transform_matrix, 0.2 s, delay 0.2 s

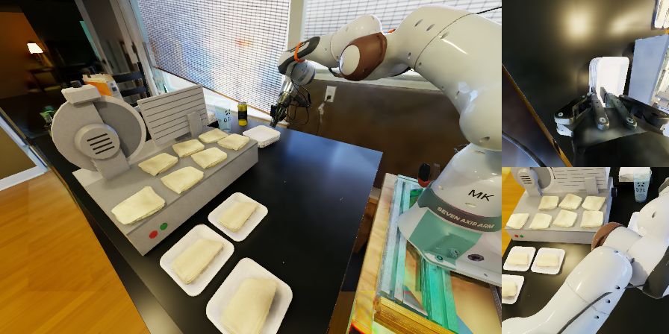R 667 -316 67, 11 56 -82, 17 80 57, 17. Camera 198 494 473, 50 -63 -59, -80 -60 -4
matrix: -0.979 0.172 0.113 0.667 0.206 0.801 0.563 -0.316 0.007 0.574 -0.819 0.067; gripper: 0.017

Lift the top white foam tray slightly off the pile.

matrix: -0.979 0.172 0.113 0.668 0.206 0.799 0.565 -0.308 0.007 0.576 -0.817 0.057
